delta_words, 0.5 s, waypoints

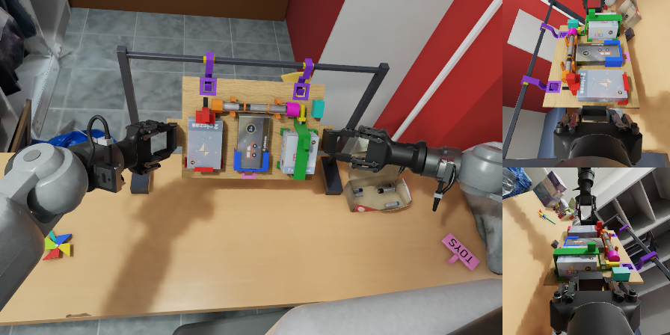R 264 622 498, -91 27 32, -4 -81 58, 46. L -78 620 474, 52 48 71, 4 81 -58, 46. Camera 873, 11 83 55, 99 -14 0

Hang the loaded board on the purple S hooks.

R left 1 down 27 away 15 tipaway 11 close 16 L down 26 away 13 tipaway 11 tipleft 1 close 16
